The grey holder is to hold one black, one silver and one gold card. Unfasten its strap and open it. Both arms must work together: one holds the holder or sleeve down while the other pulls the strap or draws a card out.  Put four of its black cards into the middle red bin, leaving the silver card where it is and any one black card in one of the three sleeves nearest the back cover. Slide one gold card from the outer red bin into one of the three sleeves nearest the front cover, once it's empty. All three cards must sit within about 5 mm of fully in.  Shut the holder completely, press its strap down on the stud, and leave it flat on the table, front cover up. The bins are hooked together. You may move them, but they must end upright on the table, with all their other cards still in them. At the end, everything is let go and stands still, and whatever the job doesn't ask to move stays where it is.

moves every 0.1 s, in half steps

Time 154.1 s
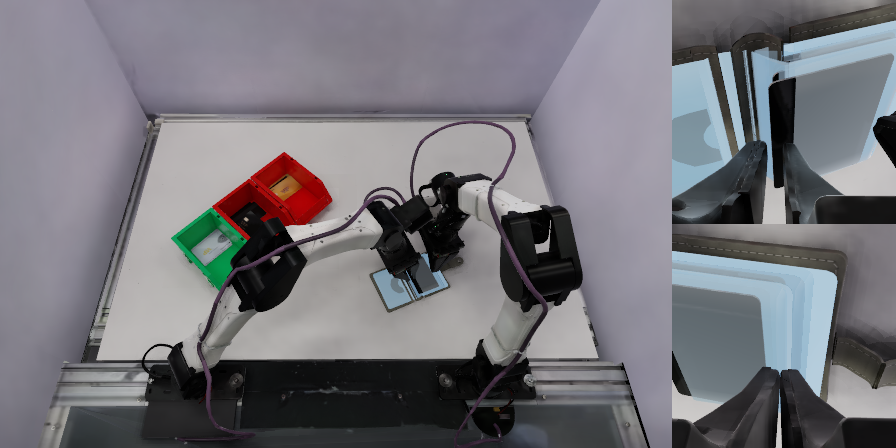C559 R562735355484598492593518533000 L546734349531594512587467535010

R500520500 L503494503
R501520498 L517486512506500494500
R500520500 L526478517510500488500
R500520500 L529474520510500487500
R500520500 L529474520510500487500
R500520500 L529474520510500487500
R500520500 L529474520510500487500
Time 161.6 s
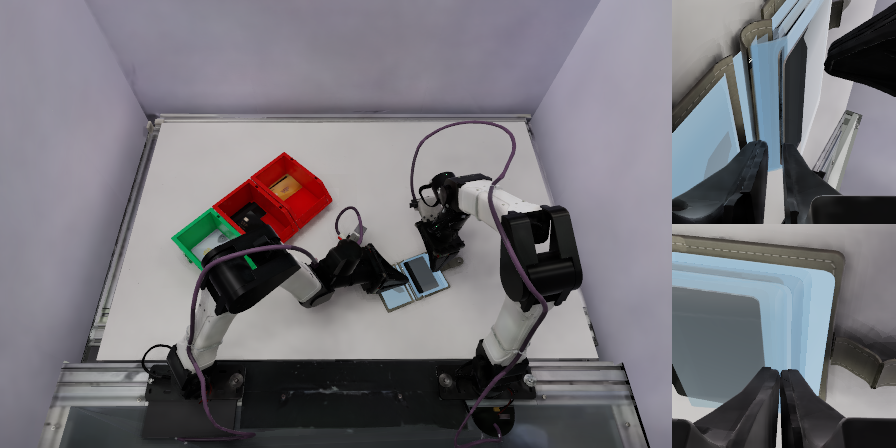C559 R562735355484598492593518533000 L544734348585538535535408515009

R499520497 L504490501
R499520497 L504490501
R499520497 L504492501
R499520497 L501492503
R499520497 L501492503
R499520497 L501492503
R499520497 L503494503
R498520499 L505496504
R499520497 L507498504
R499520497 L509500505
R498520499 L511502505
R498520499 L512504508
R498520499 L512504508
R498520499 L512504508
R499520497 L512504508
R498520499 L512504510
R499520497 L512502510
R499520497 L512502510
R499520497 L510502507
R498520499 L506500506
R498520499 L503498503
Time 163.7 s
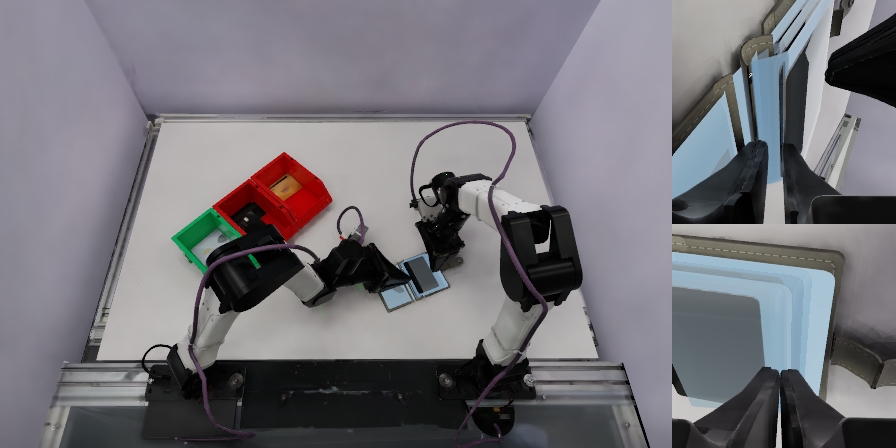C559 R562735355484598492593518533000 L545734349586537535534407515009

R499520497
R499520497
R499520497
R499520497
R498520499 L504500501
R499520497 L508500502
R498520499 L510500503
R498520499 L510504503
R498520499 L504510499
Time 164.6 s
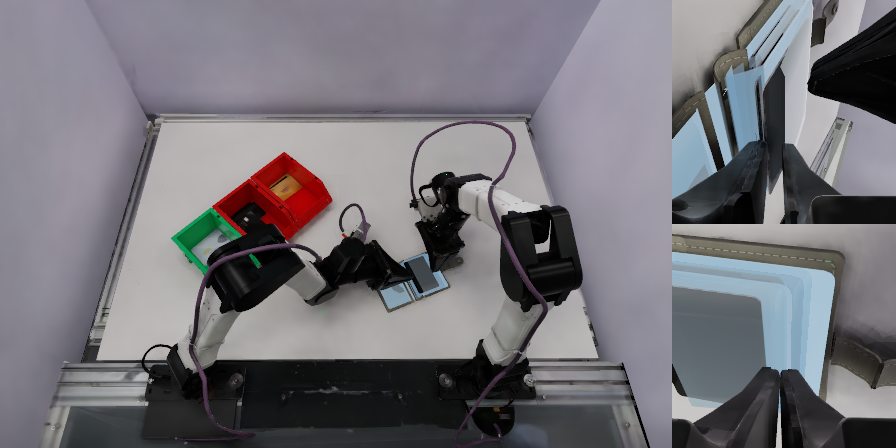C559 R562735355484598492593518533000 L547733351586535536533406514009

R498520499 L503512497
R499520497 L500512494
R498520499 L499510496
R499520497 L499510496
R498520499 L499510496
R499520497 L499510496
R499520497 L499510496
R498520499 L499510496
R499520497 L499510496
R498520499 L499510496
R499520497 L499510496
R498520499 L499508496
R498520499 L499508496499502504495
R499520497 L499508496499500502495
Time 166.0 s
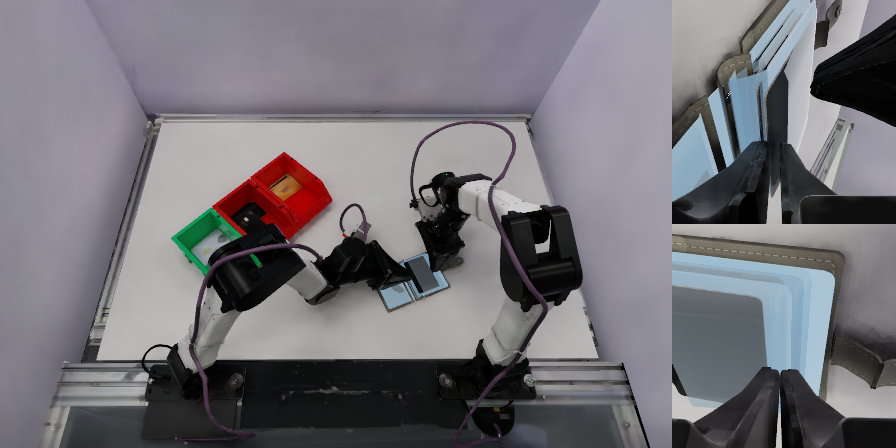C559 R562735355484598492593518533000 L547734351586536536533407515004

R499520497 L499506496499502502495
R498520499
R499520497
R499520497
R499520497 L501502496500502500505
R499520497
R498520499
R498520499
R499520497
R498520499
R499520497
R499520497
R498520499
R498520499
R498520499
R498520499
R499520497
R498520499 L497500495
R499520497 L495500494
R499520497 L492498493
R498520499 L488498492
R498520499 L486496491
R498520499 L482496490
R499520497 L481496492
R499520497 L481496492
R499520497 L481496492
R498520499 L481496492
R498520499 L481496492
R498520499 L483496493
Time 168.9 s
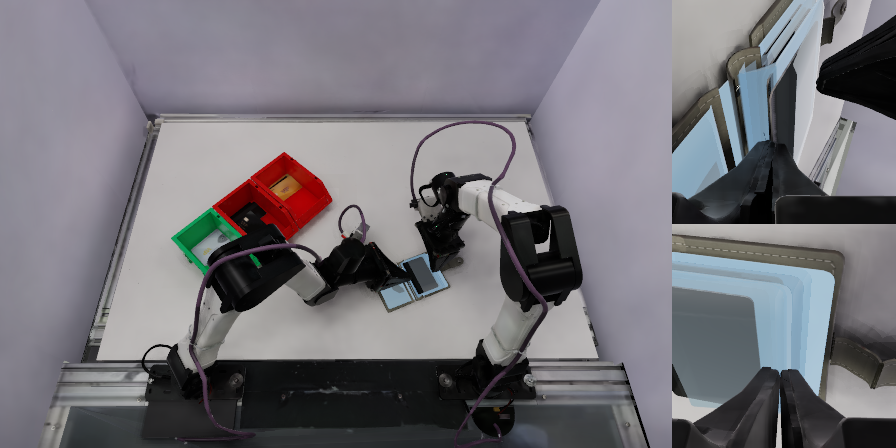C559 R562735355484598492593518533000 L546734350586537536534407515001

R499520497 L487496496
R498520499 L494498498
R498520499
R498520499 L501498496
R498520499
R498520499 L501498496
R499520497 L501498496
R498520499 L501498496
R499520497 L501498496
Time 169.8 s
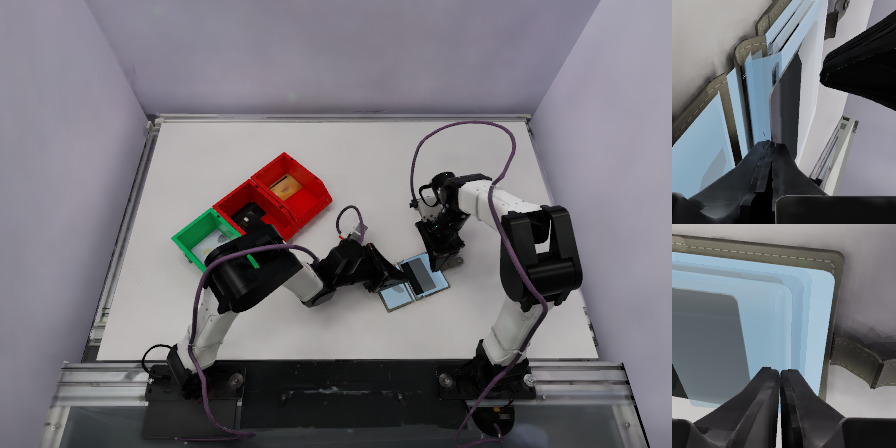C559 R562735355484598492593518533000 L545734349585537536534407515002

R499520497
R499520497
R498520499
R498520499 L500498500500500500514
R499520497 L500498500500500500512
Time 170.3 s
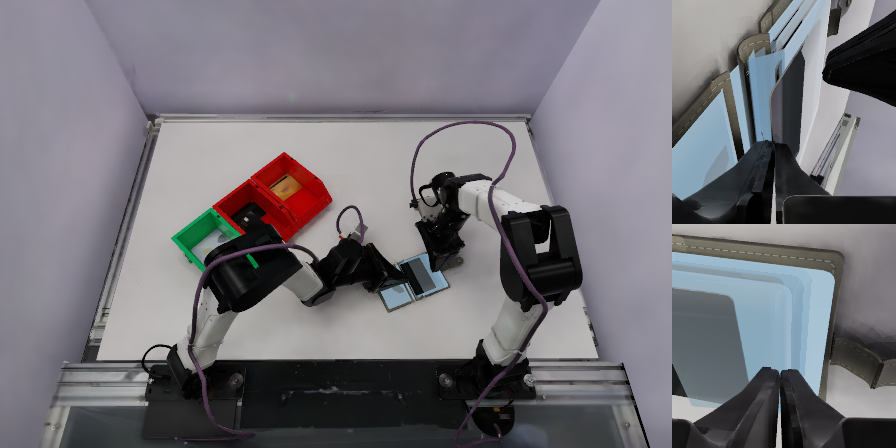C559 R562735355484598492593518533000 L544734349586538535535408515008

R499520497 L501498503501498498510
R498520499 L501492509503496497500
R498520499 L501494511505494497500
R498520499 L501494511505494497500
R498520499 L501494509503494497500
R498520499 L501494509503496497500
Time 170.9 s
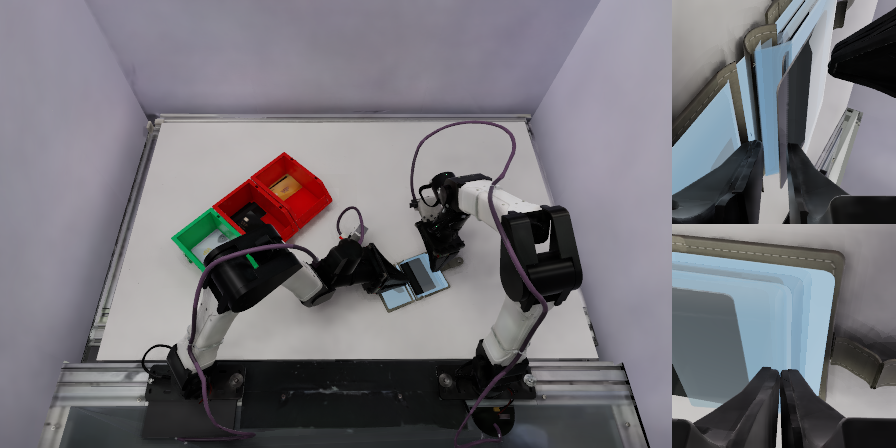C559 R562735355484598492593518533000 L544734348586538534535408515013

R498520499 L505496510
R499520497 L508498509
R498520499 L510500507
R498520499 L512502508
R499520497 L513502506
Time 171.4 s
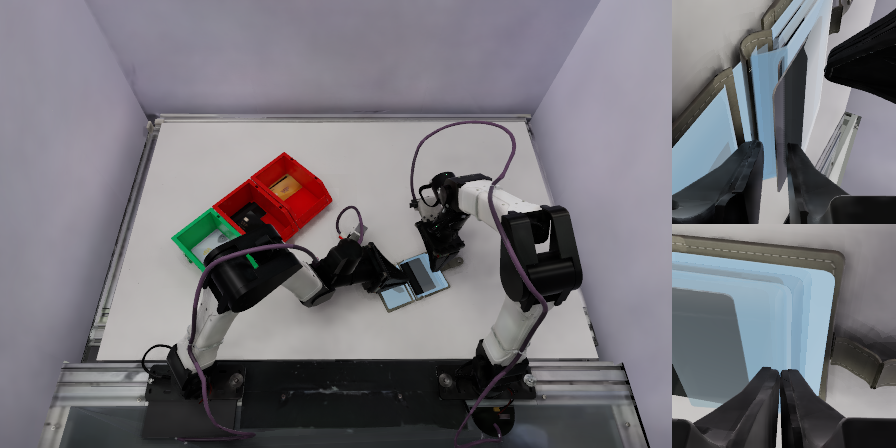C559 R562735355484598492593518533000 L544734349586538535535407515013

R498520499 L513502506
R498520499 L513502506
R498520499 L513502506
R498520499 L513502506
R498520499 L513502506
R498520499 L513502506
R499520497 L511500504
R499520497 L506498502
R498520499 L503498499
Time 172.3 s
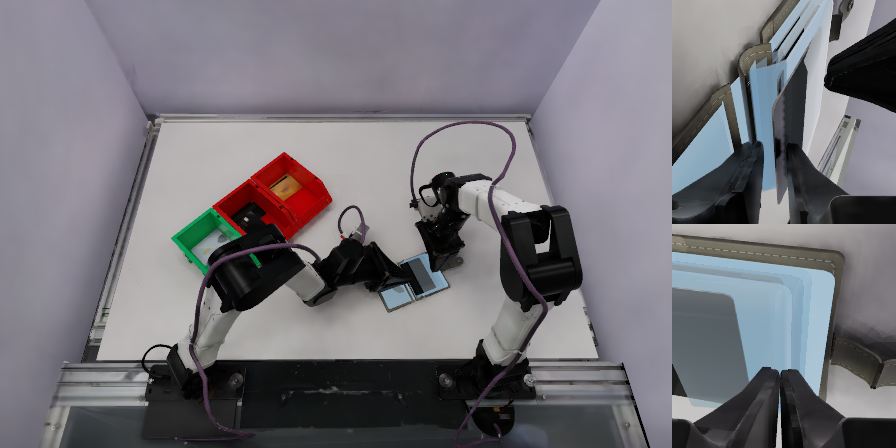C559 R562735355484598492593518533000 L545735350586537535534407514013

R498520499
R499520497
R498520499
R499520497 L502498501500500500495
R499520497 L500498500500500500495
R499520497 L500500500500500500494
R499520497 L500500500499500502495
R498520499 L500502500499500502495
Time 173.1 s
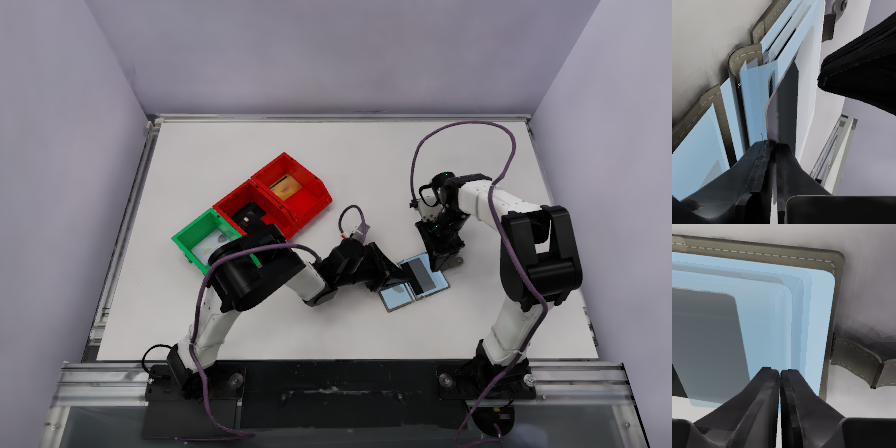C559 R562735355484598492593518533000 L546734350586536536533407514003

R499520497 L498504499
R498520499 L497506497
R499520497 L495508496
R499520497 L495508496499500504505
R498520499 L495508496
R499520497 L495508496
R499520497 L496508499
R499520497 L494508498
R498520499 L497506497
R498520499 L497506497
R498520499 L496508499
R499520497 L496506499
R498520499 L497506497
R498520499 L496506499
R499520497 L496506499
R499520497 L496506499
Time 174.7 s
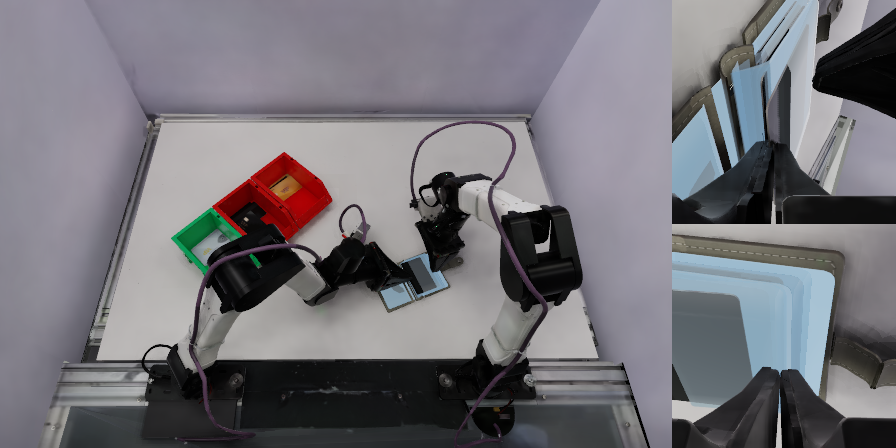C559 R562735355484598492593518533000 L546733350586536536533407514003

R498520499 L496506499
R499520497 L489504495
R498520499 L481498492
R498520499 L471496487
R499520497 L461492484
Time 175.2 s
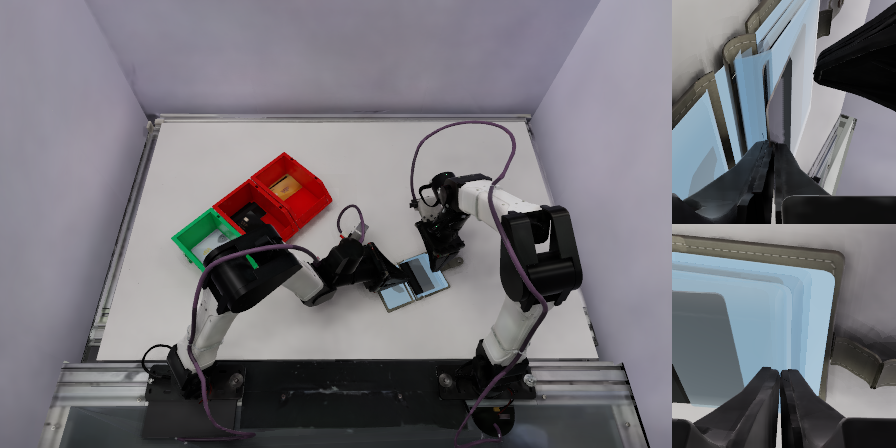C559 R562735355484598492593518533000 L544733349586537536534407514003

R499520497 L457492484
R499520497 L459494483
R498520499 L463494484
R498520499 L474496490
R498520499 L478494491
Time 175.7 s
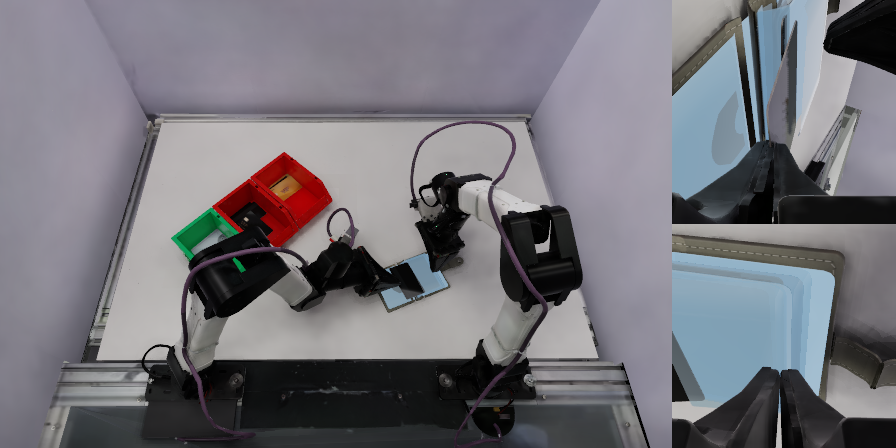C559 R562735355484598492593518533000 L539731346585539536536408515002

R498520499 L479494493
R499520497 L475494492
R499520497 L475492492
R498520499 L475492492
R498520499 L480492496504502495500
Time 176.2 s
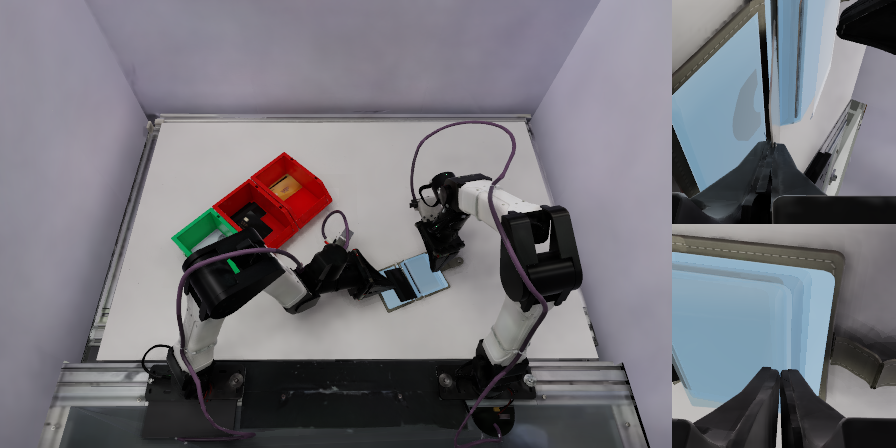C559 R562735355484598492593518533000 L535732344584540536537408516001

R498520499 L487486500504502493500
R498520499 L495484503505502491500
R498520499 L495484503505502491505
R498520499 L495484503505502491500
R498520499 L497484503504502493500
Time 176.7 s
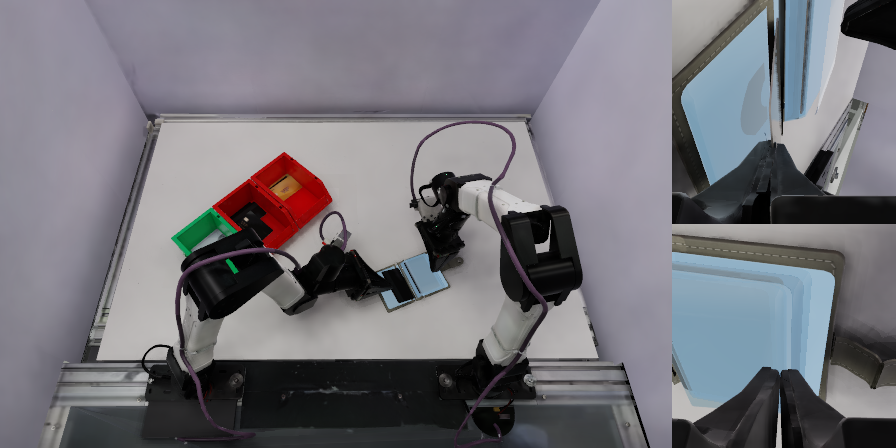C559 R562735355484598492593518533000 L534732344584540536537408516001

R498520499 L497484503504502493500
R499520497 L501486504504502495500
R498520499 L501486503504502495500
R498520499 L503488503
R498520499 L503488503
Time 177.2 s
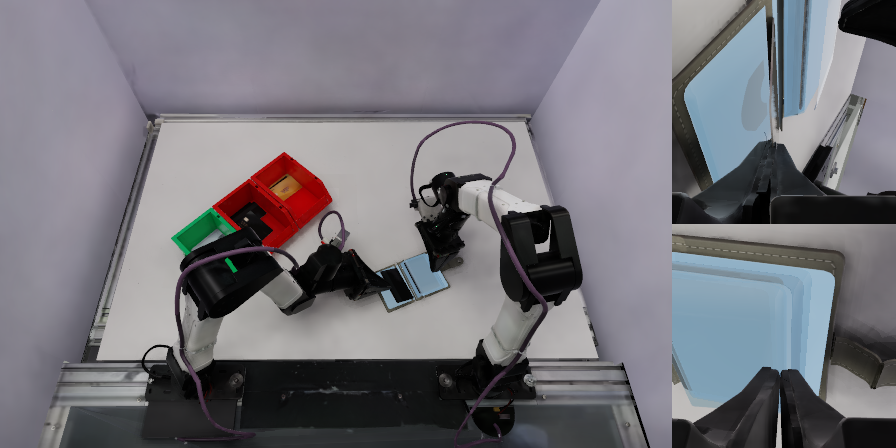C559 R562735355484598492593518533000 L533732344585539535536408515001

R499520497 L505488504
R499520497 L506488502
R498520499 L506488502
R499520497 L505488504
R499520497 L506490502
R498520499 L504490501
R498520499 L504492501
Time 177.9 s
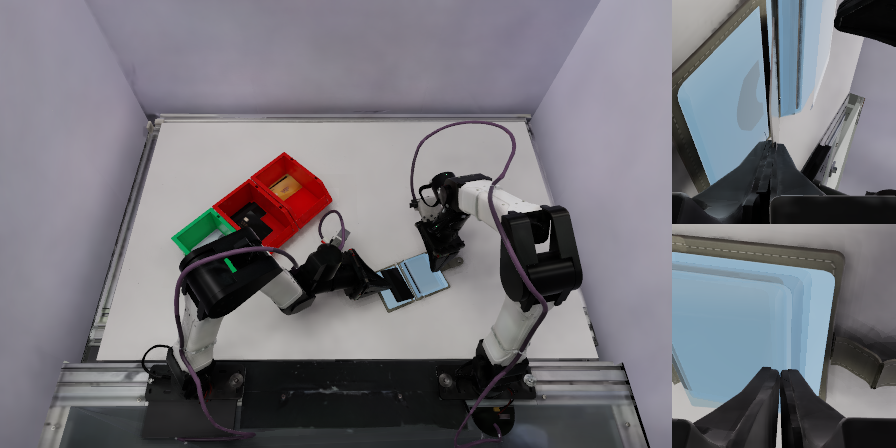C559 R562735355484598492593518533000 L533731344586538535535408514000

R499520497 L504494501
R498520499 L504496501
R499520497
R498520499
R498520499
R498520499
R499520497 L488474498497498503500
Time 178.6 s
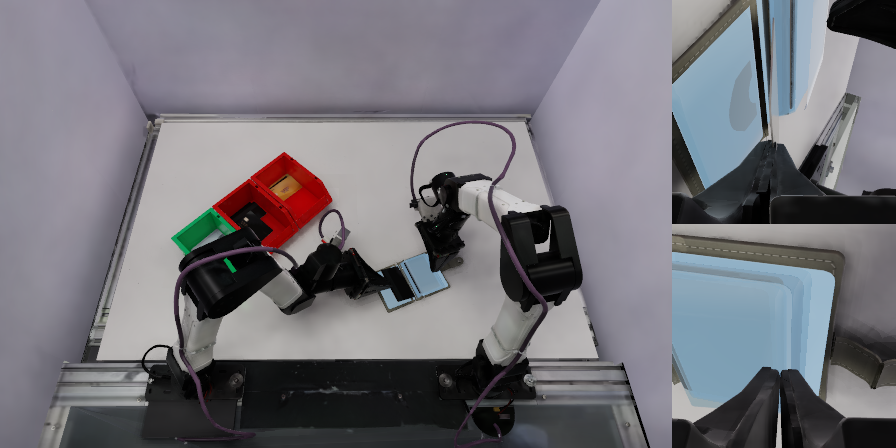C559 R562735355484598492593518533000 L534730344586537535535407514000

R498520499 L475448494496498507500
R498520499 L461426492492498512500
R499520497 L442430499488494519500
R498520499 L425464504480490529500
R498520499 L416494507474490538500
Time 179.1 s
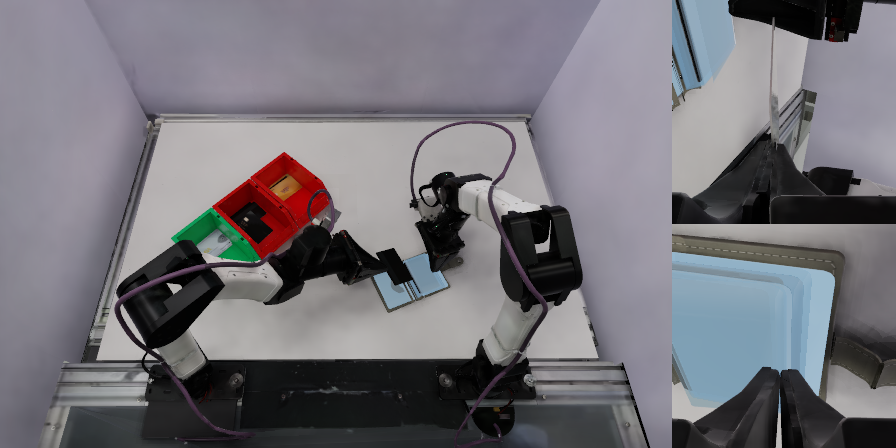C559 R562735355484598492593518533000 L528710346585536539533407514000

R498520499 L437522501477494535500
R498520499 L440512504477494533500
R499520497 L441494507478494531500
R499520497 L431474514478492531500
R499520497 L446474512484494524500
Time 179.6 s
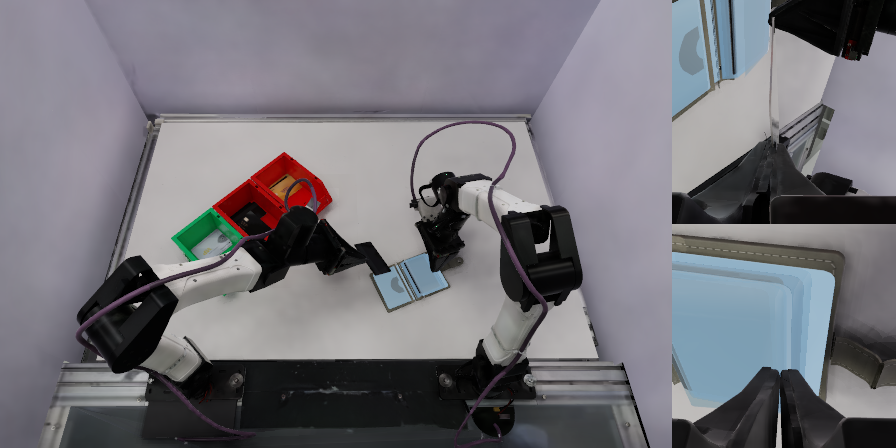C559 R562735355484598492593518533000 L517704350576550541543413525000

R498510499 L443478507482494526500
R498500499 L439490502476494530500
R498492499 L424482508473492532500
R498492499 L439482506480494525500
R497484501 L436484505480494523500
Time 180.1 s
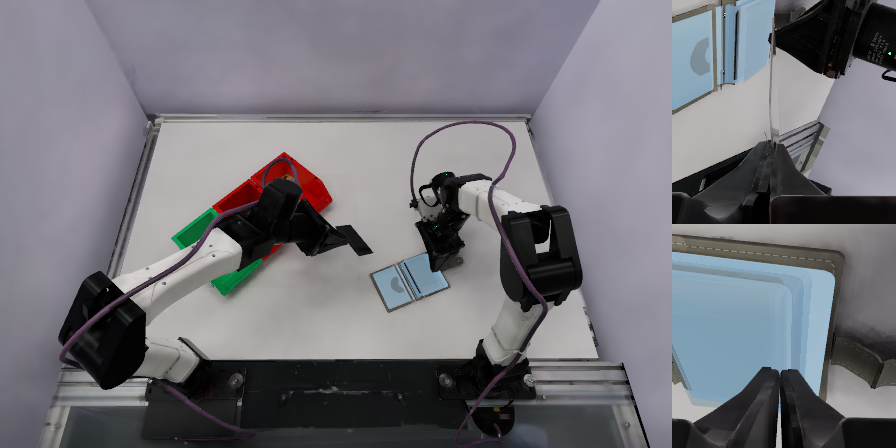C559 R562735355484598492593518533000 L507695355568560543549420534000

R497474501 L430494503477496526500
R497466501 L416492514474492530500
R514464509496500507500 L409492524477492528500
R530464518493500515500 L409504524477494528500
R543466524493498523500 L408522520472496529500
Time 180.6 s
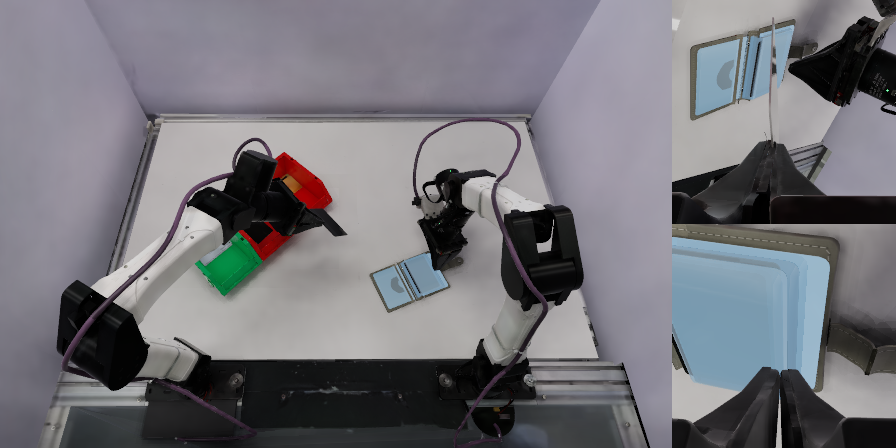C559 R564733356481598491592521532000 L493689363557569545554428543000

R551472524490498526500 L409538522470498528500
R547474519489494530500 L413542523471500527500
R541470517488492532500 L415542524474500523500
R524470510492490525500 L443534509478502516500
R510472503495492517500 L443532509478502516500
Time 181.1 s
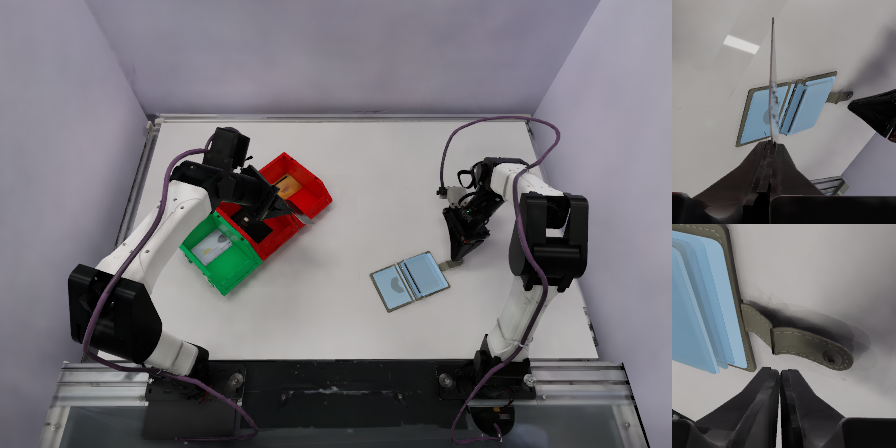C559 R575732361468594486589535529000 L478692371545579541559439553000

R495474494496492511500 L440530513479502514500
R489474496498494508500 L427528527478500516500
R492476500500496506500 L440528519481500513500
R493478502 L441530515479500514500
R493480502 L439530515479502514500
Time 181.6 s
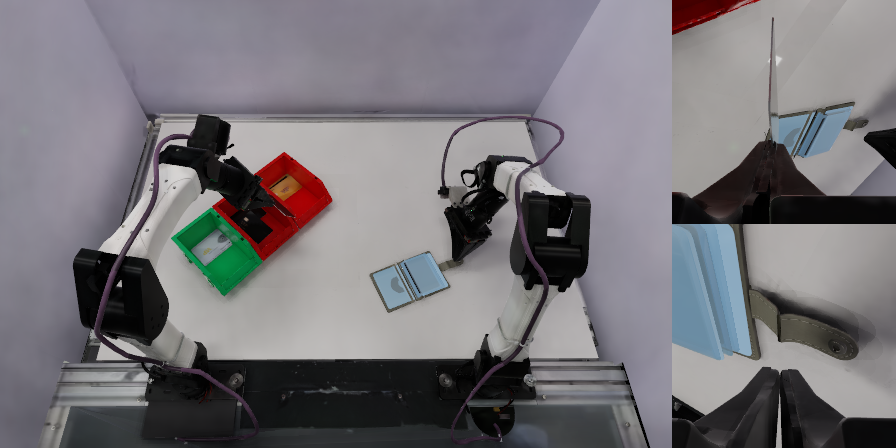C559 R574730360465592484587538531000 L467694378539584539561445557000

R496486501 L430528524478498516500
R496490499 L438530518479498514500
R498494499 L445530508479498514500
L456528501479500512500
L455526503481500513500
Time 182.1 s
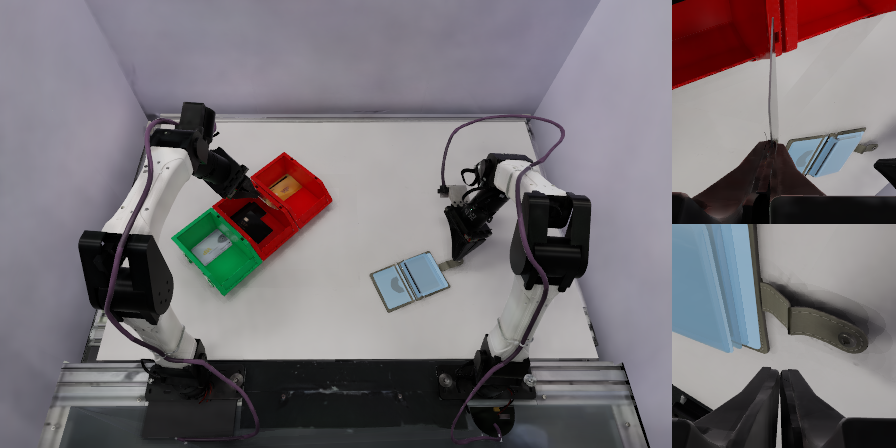C559 R574729360464592483587540531000 L457696385533587536563451561000

R499498504 L455526503482498511500
R501498504 L463526499480500511500
R501498504 L470524495481500509500
R501498504 L473524494482500509500
L473524492483500507500
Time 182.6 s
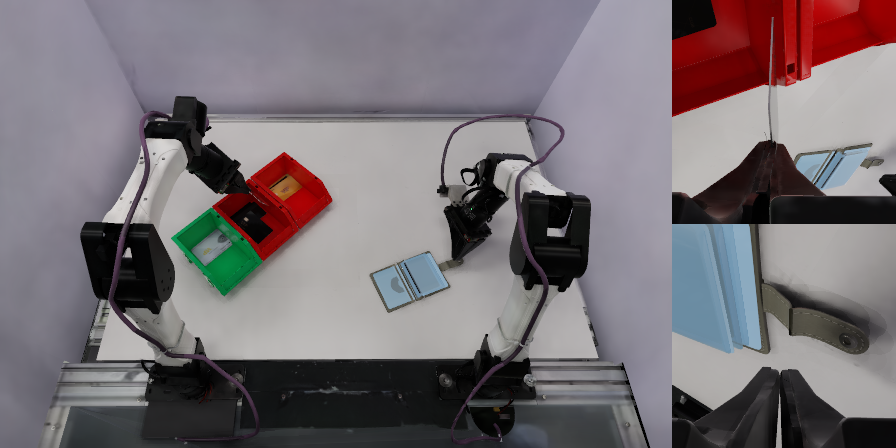C559 R574729360464592483586540531000 L453697388530589535563454562000

L473522492483498507500
L474522496483498507500
L480522492483500507500
L485522489484500505500
L488520484484500503500
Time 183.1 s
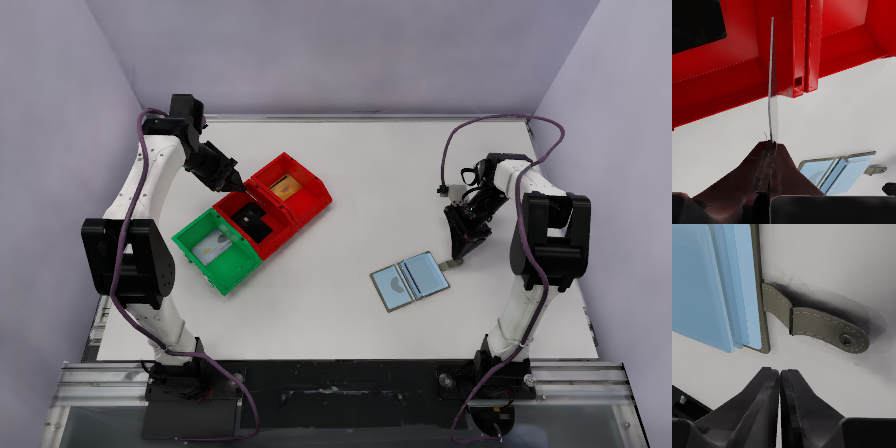C559 R574729360464592483586540531000 L450698389528590534564456563000

L488518484484500503500
L488518484484500503500
L490518484484500503500
L492518487486500504500
L493514487491500503500
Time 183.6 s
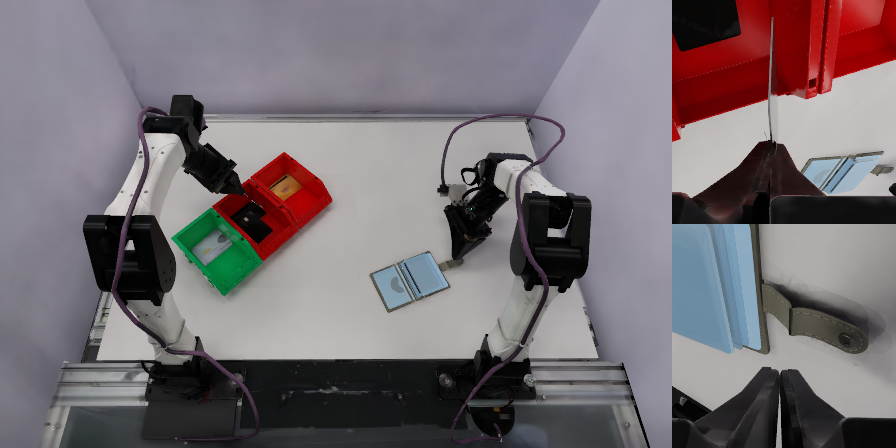C559 R574729360464592484586539531000 L449700388527592529564460565000

L497506491
L499500496
hold
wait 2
L504528501
L504558501
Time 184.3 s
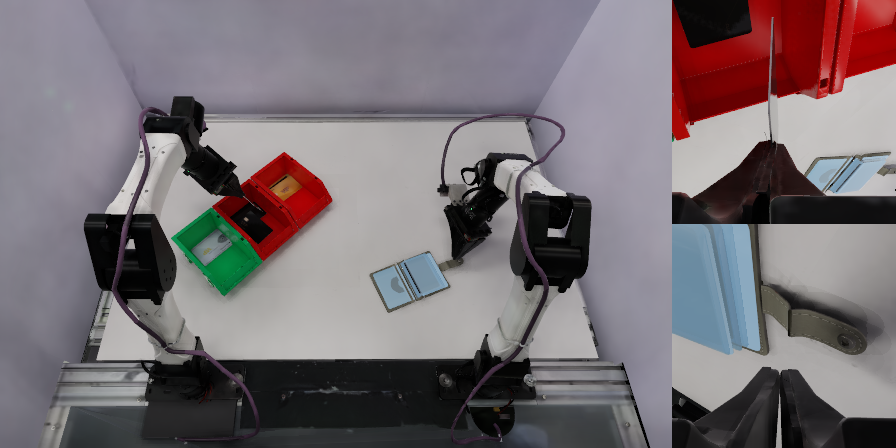C559 R574729360464592484586539531000 L449702387526592528565462566000

L506578500
L506584500
L508570509507500498500
L509560511509500499500
L509542511507500498500
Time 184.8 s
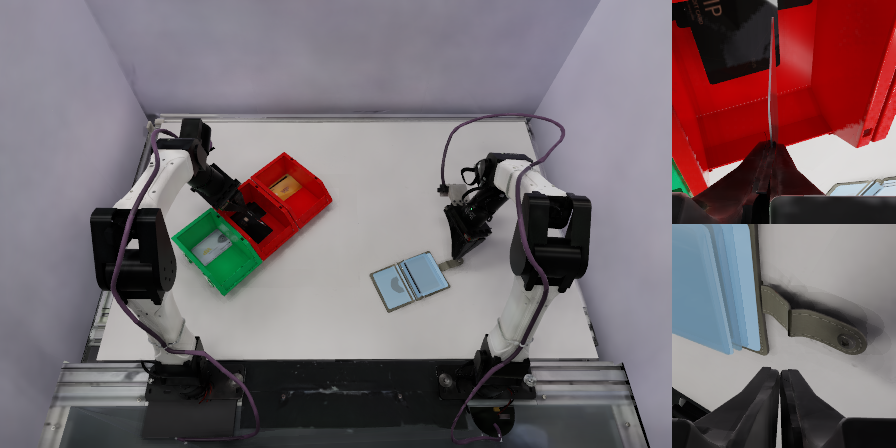C559 R574729360464592484586539531000 L449715385526593526565463567000

L510538509
L508536507
L508542500
L509542497
L509540499
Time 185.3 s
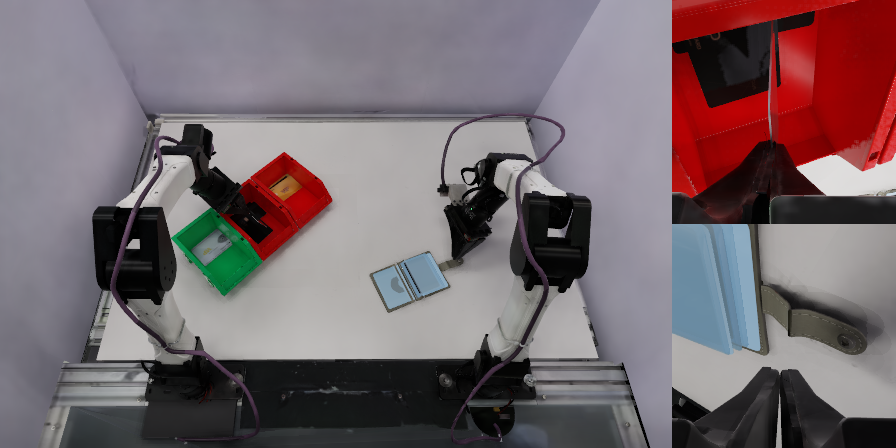C559 R574729360464592484586539531000 L449718387526592529565461566000

L509540499
L508542496
L508540494
L508534494496500499514
L508526494498500499512
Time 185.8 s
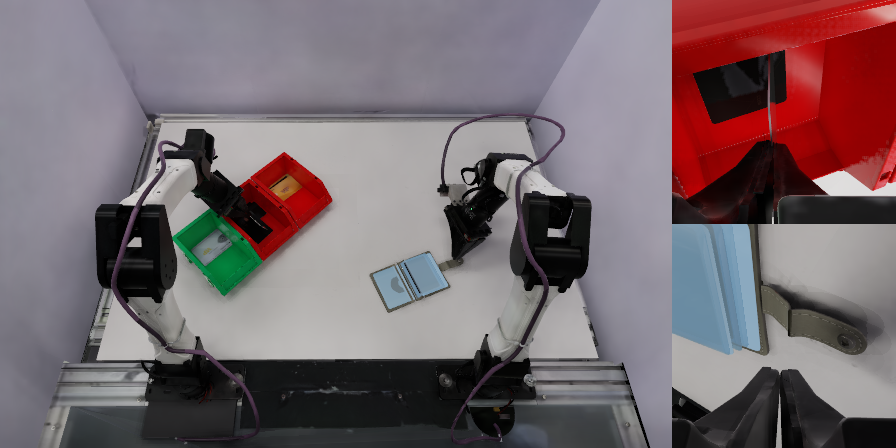C559 R574729360464592484586539531000 L449722387526592529565461565007

L508522496498500499510
L506522494
L506520494
L507522492
L507518492
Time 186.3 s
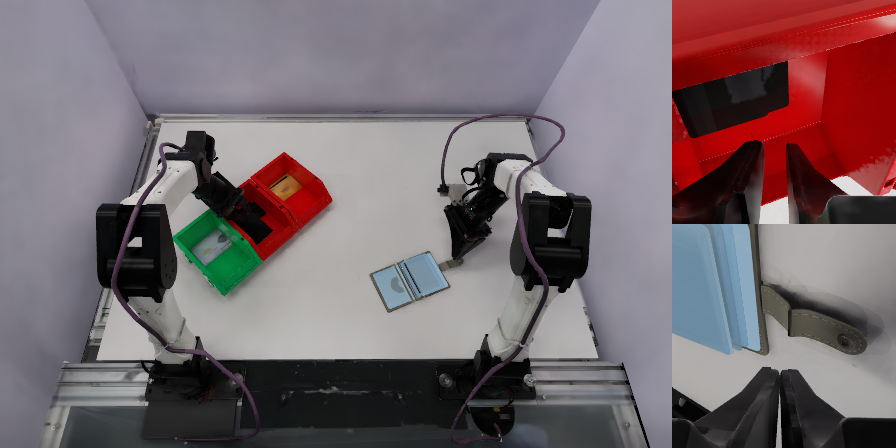C559 R574729360464592484586539531000 L449723386526592529565461565013

L506512495
L504506499
hold
hold
hold
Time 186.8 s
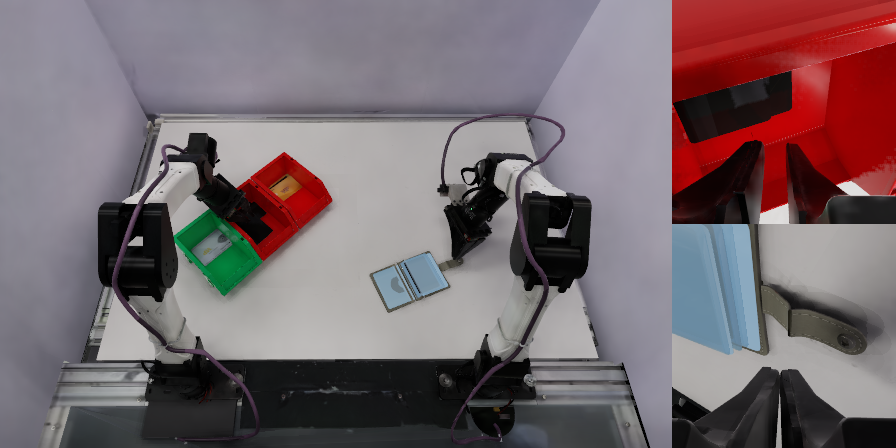C559 R574729360464592484586539531000 L449724386526592529565461565013

hold
hold
L501454498
L501408498
L506386506505514504500
L513374519515528507500
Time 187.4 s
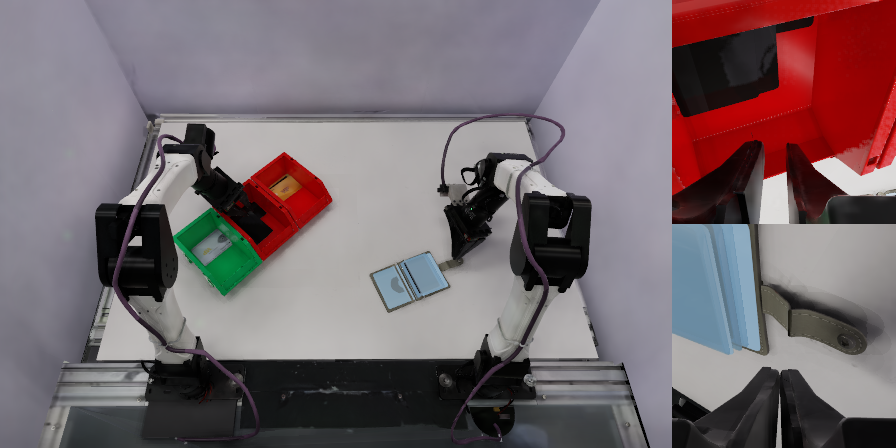C559 R574729360464592484586539531000 L450716388526592528566461565013

L517402514520540510495
L517432505519548514495
L513458504520552517495
L511466512522554517495
L511474520524556518500
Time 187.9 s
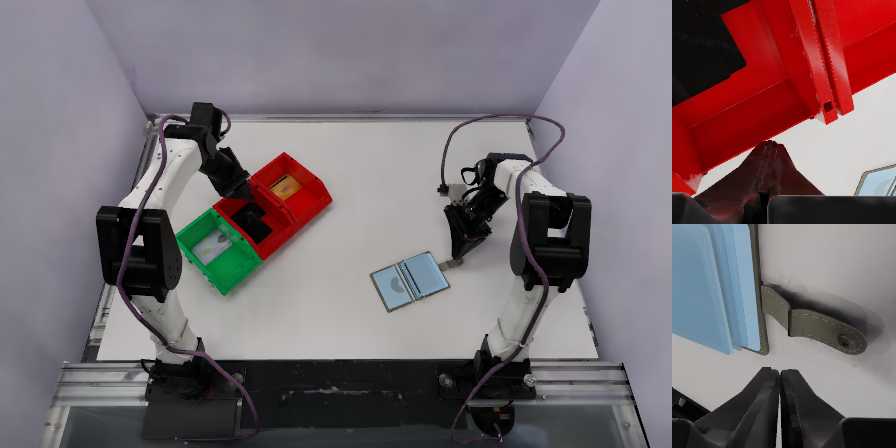C559 R574729360464592484586539531000 L454707390528591531580460544000

L511480524524558518500
L513482527526558518500
L513482527526558518500
L512480529528558517505
L513480533531558516500
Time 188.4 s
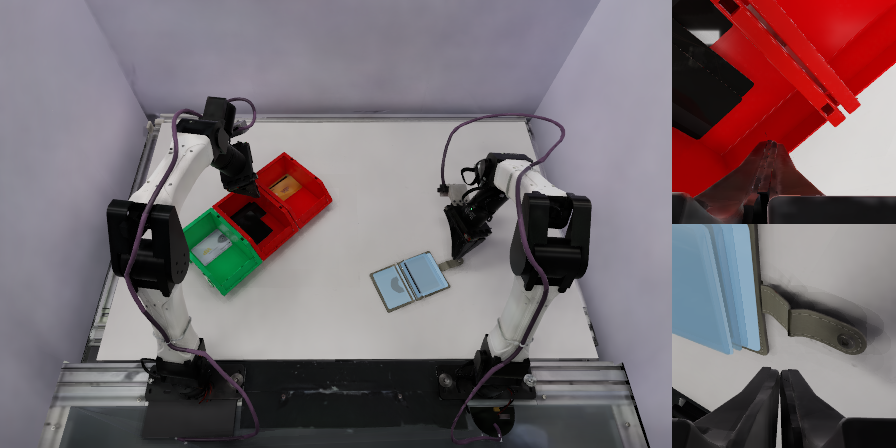C559 R574729360464592484586539531000 L457708392530590531593465509000

L514480536531558516500
L515478540533558515500
L518476543535558515500
L518476543535558515500
L519476546536558513500
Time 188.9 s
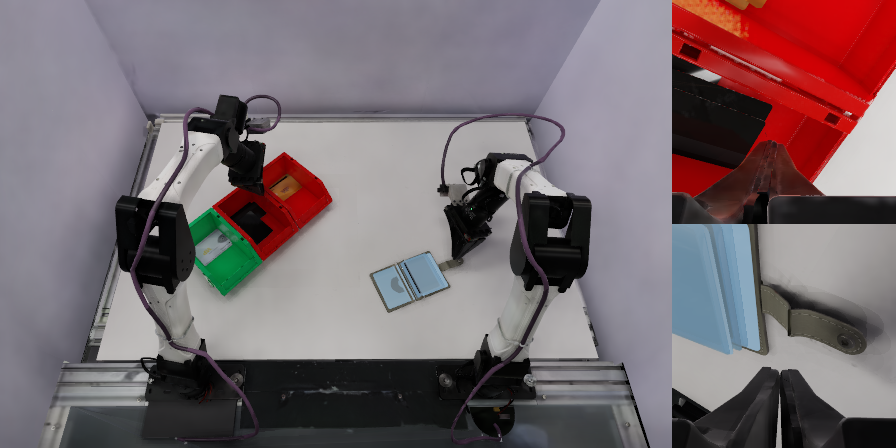C559 R574729360464592484586539531000 L460710394533589531593474476000

L521476548536558513500
L519476548536558513500
L521474546536558513500
L525474548536560513500
L528476551534560511500
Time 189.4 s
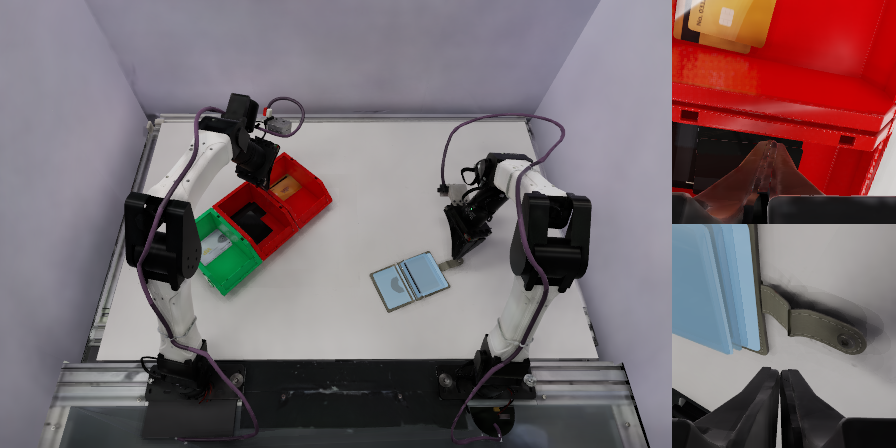C559 R574729360464592484586539531000 L463711398535588532583487445000

L531486554529546507500
L531494554522534503500
L531498549516522501500
L528494544515516498500
L525486539514512496500
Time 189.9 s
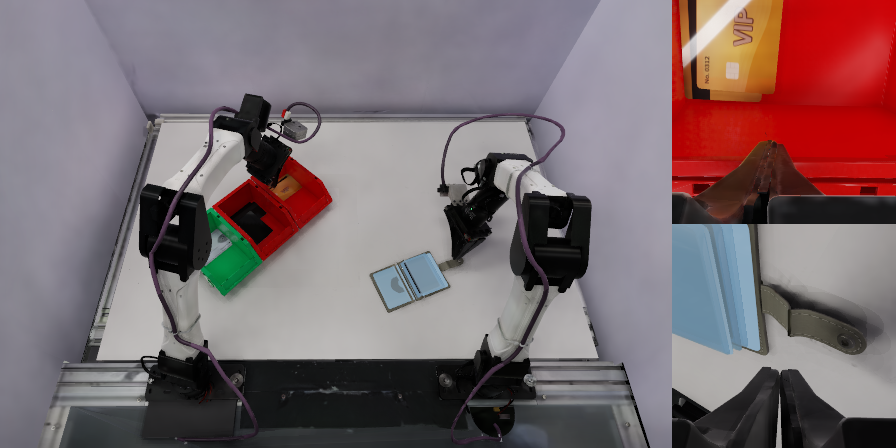C559 R574729360464592484586539531000 L466716403536588530573493433000

L522480536514510496500
L520478538514508496500
L520480536514508496500
L521482534511508497500
L519482533511506497500
